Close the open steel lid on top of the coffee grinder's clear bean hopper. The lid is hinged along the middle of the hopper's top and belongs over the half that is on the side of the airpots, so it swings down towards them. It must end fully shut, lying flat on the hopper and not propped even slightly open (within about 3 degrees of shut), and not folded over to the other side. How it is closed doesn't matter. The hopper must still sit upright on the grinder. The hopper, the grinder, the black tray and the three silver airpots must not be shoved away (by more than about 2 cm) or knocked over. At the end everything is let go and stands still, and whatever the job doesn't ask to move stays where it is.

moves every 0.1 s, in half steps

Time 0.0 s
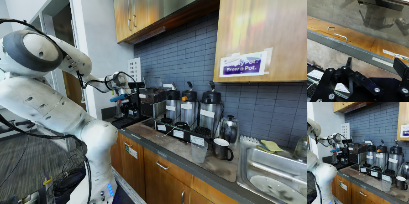C512 R456569430522596485414526543086e403484328

R499472512506500497482
R495444526513502493482
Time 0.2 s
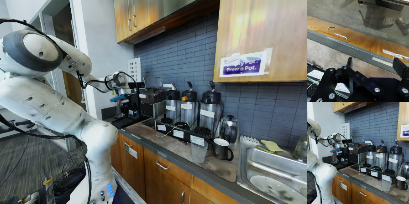C512 R456568431522596486414526543077e403484328

R495404546521502490483
R491372559530504485500
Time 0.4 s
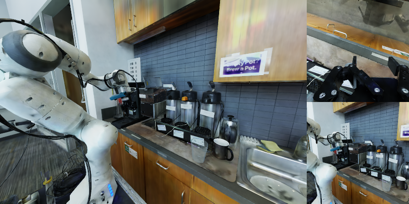C512 R456563434524597490414526545068e403484328

R491354565532506484500
R491348565534508484500
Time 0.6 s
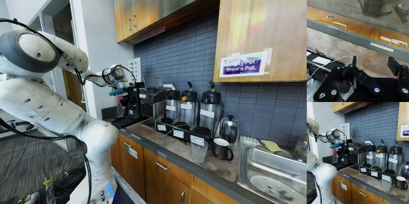C512 R456553440527596498415525547068e402485327

R493352566532508484500
R496356568530508483500
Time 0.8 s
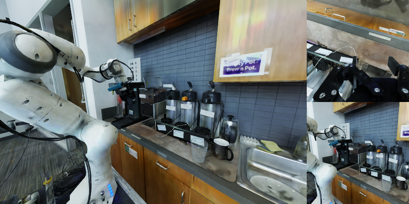C512 R455543446530595506416523550068e401486326

R502360573530508483500
R505364579530510481500
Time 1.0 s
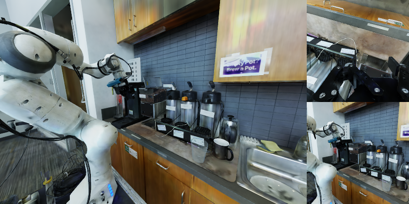C512 R454533450533593513418522553068e400486327

R512368590532510482500
R515372600530508481500
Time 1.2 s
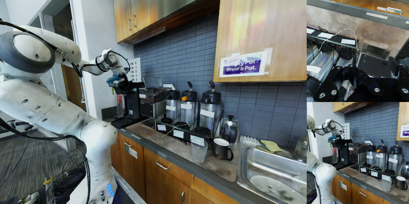C512 R454524456538590521420521556068e399486328

R518380611530508483500
R521384617530508483500
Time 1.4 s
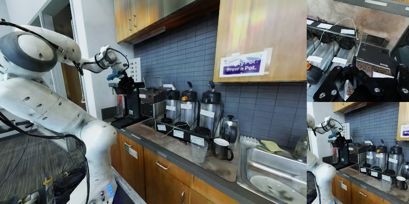C512 R454516463542587527421520558068e399485331

R524390626530508485500
R526394630530508485500
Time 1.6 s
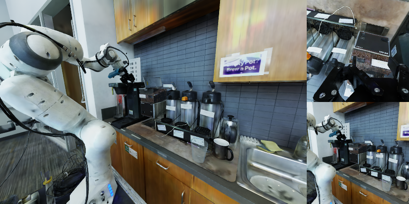C512 R455508471545583533423518561068e400483336

R526408622528508487500
R524424609523506489500
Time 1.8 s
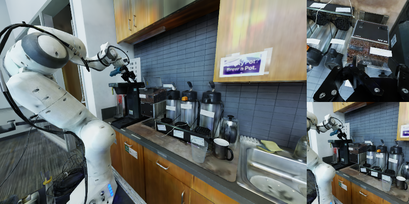C512 R457504478548580537424517562068e401481340

R522438591519506490500
R518448574517504492500
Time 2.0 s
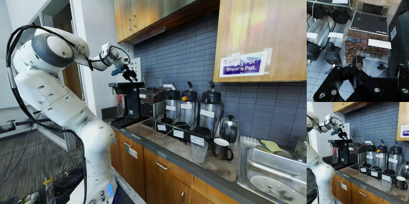C512 R458499486550576541425515564068e403480345

R515454562515504494500
R514460552513504493500
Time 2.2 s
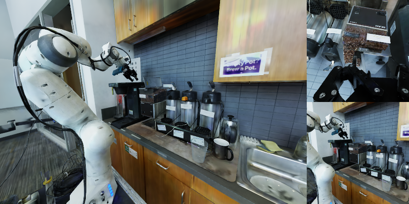C512 R459497490551574543425514565068e404479347

R513466544511504493500
R512470538509504495500
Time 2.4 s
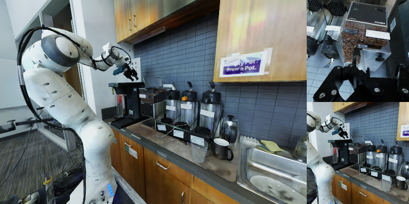C512 R459496492552573544425514565068e404479349

R510472533509504495500
R511474531509504495500
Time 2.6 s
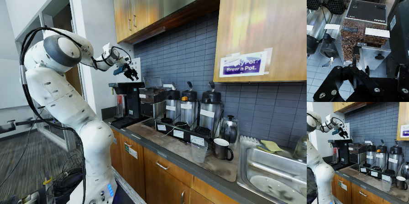C512 R459495494553572545426513566068e405478350

R511474529509504495500
R511474529509502495500
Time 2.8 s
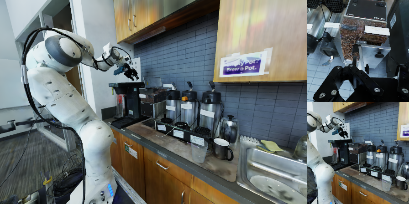C512 R460495495553571545426513566068e405478351

R511476525506502497500
R510478521506502497500
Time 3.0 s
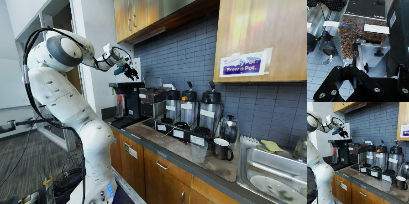C512 R460494496553571546426513566068e405478352

R508480517506502497500
R506482515504502496500
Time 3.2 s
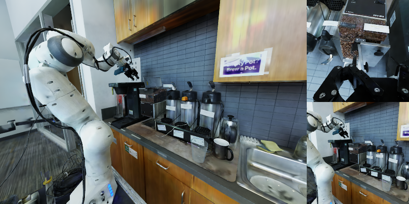C512 R460494497553571546426512566068e406478352

R507482511
R507482511
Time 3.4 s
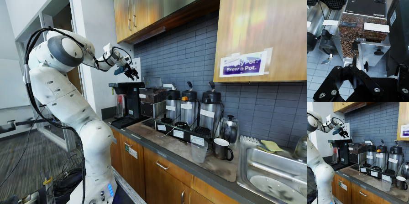C512 R460493497554570547426513566068e406478352

R505484511
R503490508
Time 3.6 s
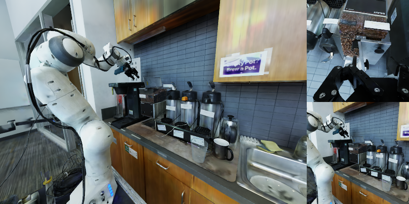C512 R461492498555569547427513567068e406478353

R502496504
hold
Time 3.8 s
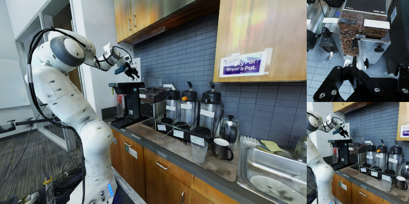C512 R461492498555569547427512567068e406478353

hold
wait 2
R522506517504500502500
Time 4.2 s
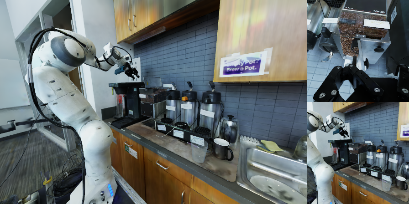C512 R461492499555569547427512567068e407478353

R544510535505500507500
R564516554507500509500
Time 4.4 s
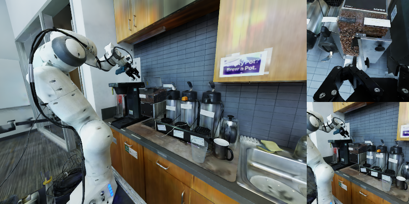C512 R464492500554569548427511567068e408477355

R561518551507500509500
R562518559503500506500
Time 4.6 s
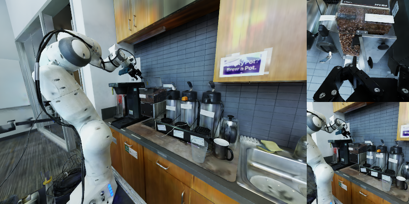C512 R469494504553569549427508568068e411476358

R559516565
R542510553
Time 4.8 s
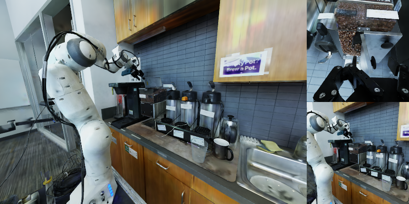C512 R474495508553569549427508568068e415476362

R542510555505498507500
R544508553507498509500
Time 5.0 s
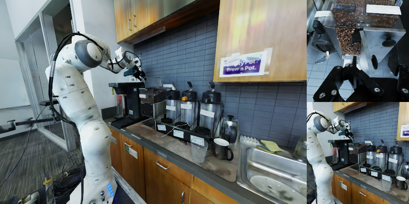C512 R477496511552570549427506568068e418475365

R546502535518498518491
R544500519527498527491
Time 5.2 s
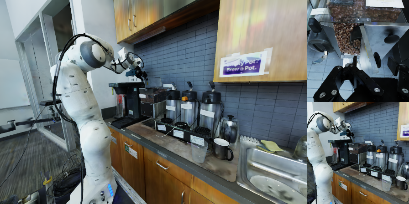C512 R481496515550569553427501568063e421475367

R536498498534498536483
R529500477536498540491
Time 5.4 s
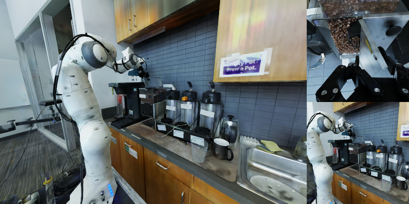C512 R485496516543568559428487568054e423475367

R522506462536496540492
R520510448534498540500
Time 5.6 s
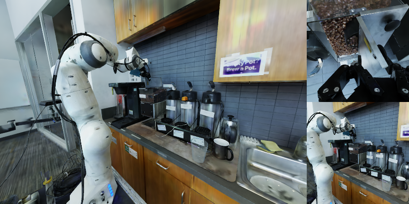C512 R488495516535567566430473565050e423475365

R521516440536498538500
R521520436536498538500
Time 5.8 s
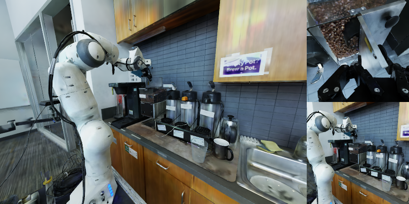C512 R490496514528564572433460562050e423475362

R521528438536498538500
R521534438536498538500
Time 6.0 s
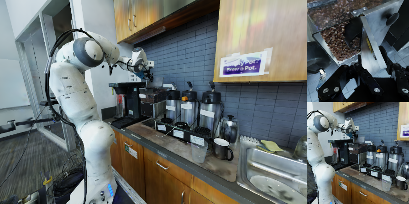C512 R493497511522560577438447558050e423474359

R517538438538498539500
R515538435540498539500
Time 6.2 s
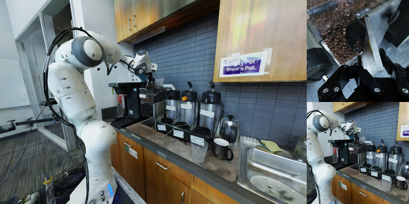C512 R496500508515554583444436552050e425474357

R511536425534500534500
R504532416531500530500
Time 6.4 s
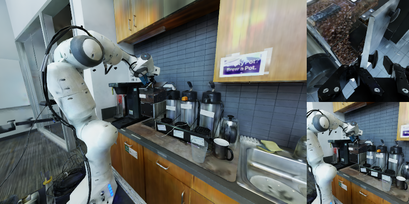C512 R498503504511549587450427547050e426474354

R494522409522500519500
R485514404515498510500
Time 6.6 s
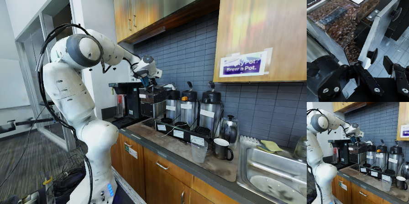C512 R500505499510546588453424545050e426475350

R474500396509498505505
R465492397508496503506
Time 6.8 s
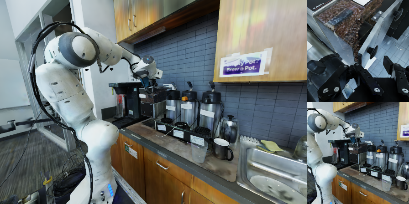C512 R501506494510545589454423544053e424475345

R462488411508494503505
R461488417506494503531
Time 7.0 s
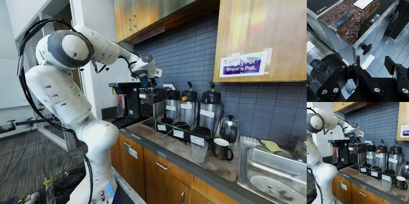C512 R499504489510544590455422543056e421476341

R466492428504496502530
R469496436502496502530
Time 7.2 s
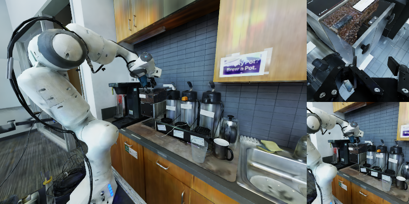C512 R497502485509543590454421542073e419477337

R472498443502496502519
R476502449502498502506
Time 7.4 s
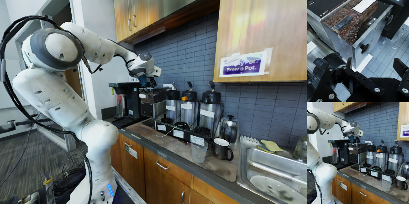C512 R496501483509542590454421541086e418478335

R477502453
R477504457
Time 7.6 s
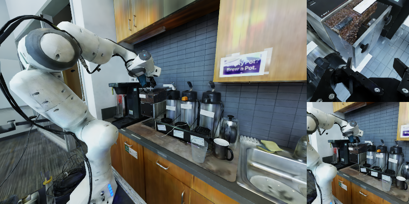C512 R496501481509542590454421541086e417479333

R477504457
R477502457
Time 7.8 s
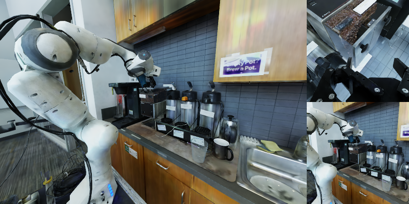C512 R495500480509542590454421541086e416479332

R478504461
R480506467
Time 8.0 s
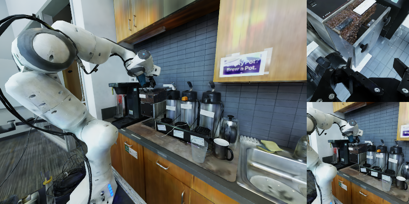C512 R495500478509542590454421541086e415480331

R481508472
R483510476
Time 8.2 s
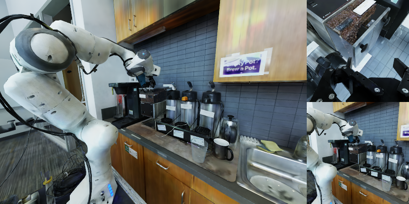C512 R495500478509542590454421541086e415480331

R485510476
R484508478
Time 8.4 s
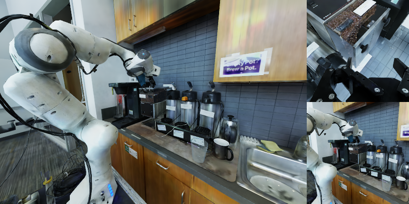C512 R494500478509542590454421541086e414480330

R486506478
R490502483
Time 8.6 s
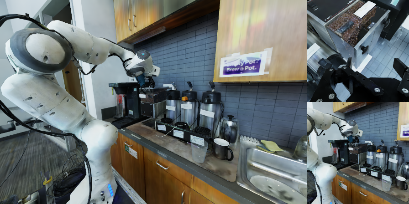C512 R493501476508542590454421541086e414481329

R493500489
R498500496
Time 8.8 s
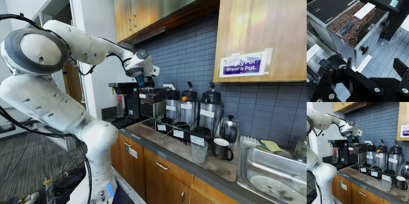C512 R492501475508542591455421541086e413482328

hold
R504502504
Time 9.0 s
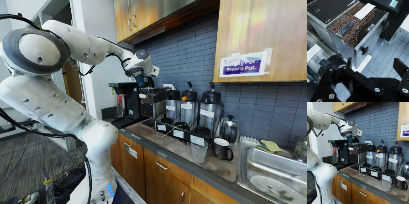C512 R492501474508542591455421541086e412482327

R505500507
R505500507
R505500507
R503500506
R503500506
R503500506
R503500506
R503498506
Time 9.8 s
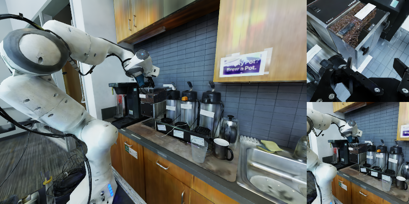C512 R493502475508542590455421541086e413482328

R501496506
R502494504
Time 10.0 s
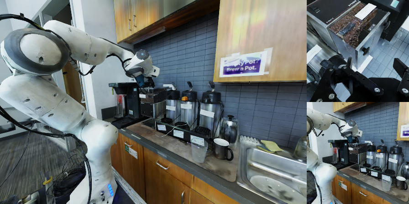C512 R493502475508542590455421541086e413481328

R502494504
R500494502
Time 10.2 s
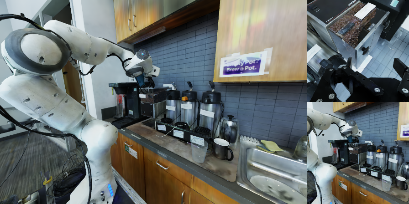C512 R493501475508542590455421541086e413481328

R500498502
hold
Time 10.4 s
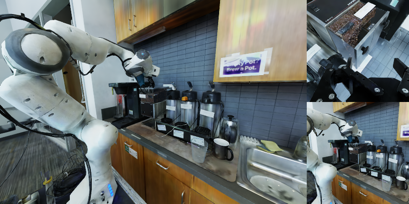C512 R493501475508542590455421541086e413481328

hold
hold
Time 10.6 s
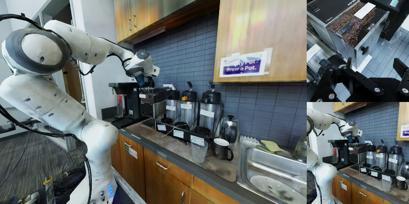C512 R493501475508542590455421541086e413481328

hold
hold
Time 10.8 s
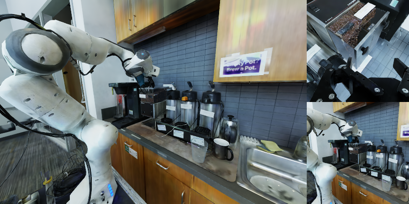C512 R493501475508542590455421541086e413481328

hold
hold
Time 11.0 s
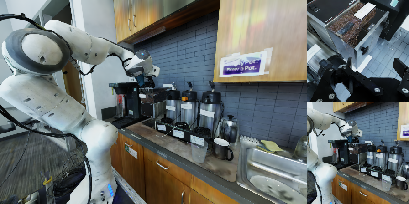C512 R493501475508542590455421541086e413481328

hold
hold
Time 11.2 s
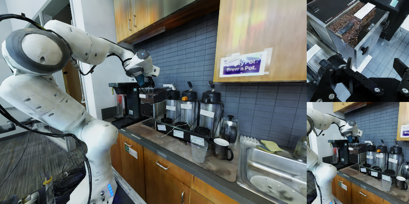C512 R493501475508542590455421541086e413481328

hold
hold
